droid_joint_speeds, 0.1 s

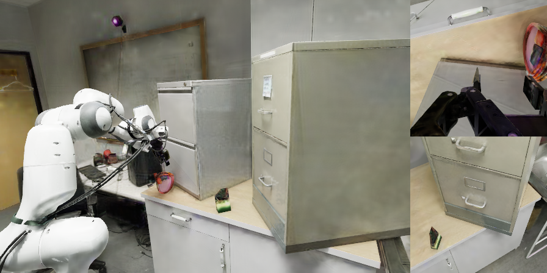R joints 43 19 -20 -98 -7 129 40, 658 262 242, 30 -8 -95, 21 98 -1, 56. Camera -170 -598 659, 80 55 -23, 56 -83 -5

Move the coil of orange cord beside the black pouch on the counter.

[0.11, 0.37, 0.06, 0.39, -0.02, 0.06, 0.17, 0.36]
